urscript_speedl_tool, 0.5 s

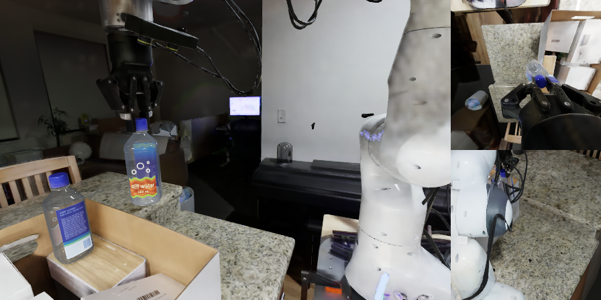R -178 53 446, -3 100 2, -49 1 -87, 30. Camera 489, -1 24 97, 100 3 0

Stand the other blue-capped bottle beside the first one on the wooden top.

speedl(in_tool([-0.010, 0.105, -0.004, 0.00, 0.00, 0.01]), a=5)
rq_move(255)
